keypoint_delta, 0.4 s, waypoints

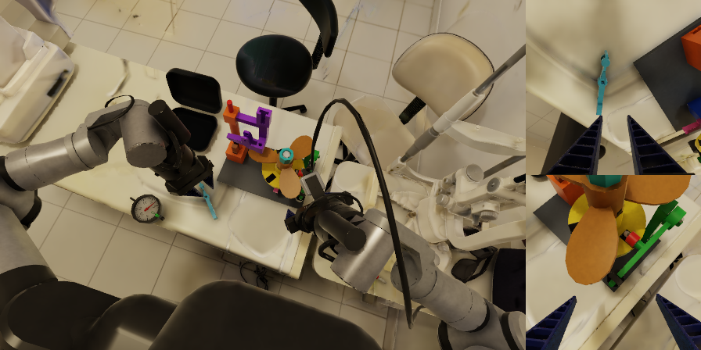R 116 682 163, -22 83 51, 90 -2 43, 103. L -157 703 204, 21 97 -8, 80 -12 59, 34. Camera 786, 0 94 33, 100 0 0

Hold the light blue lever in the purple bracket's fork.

R500500500496500498504500502 L523525466458513511439499524
